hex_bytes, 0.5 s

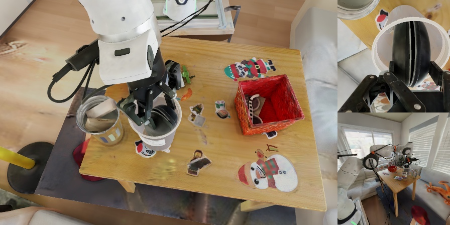R -19 411 207, 20 96 -22, 67 2 74, 59. Camera 557, -1 89 46, 100 1 0

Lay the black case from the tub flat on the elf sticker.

8077F97F7800800800520
